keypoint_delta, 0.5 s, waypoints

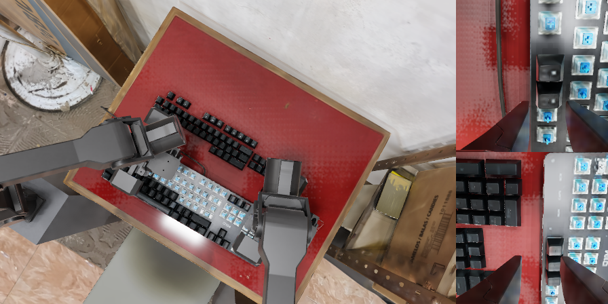R 76 766 -44, 0 100 5, -51 4 -86, 23. L -178 830 83, 4 100 5, -49 6 -87, 21. Camera 890, 0 99 10, 100 0 0

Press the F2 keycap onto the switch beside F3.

R500500500500500500500500500 L518499518494499494499500502
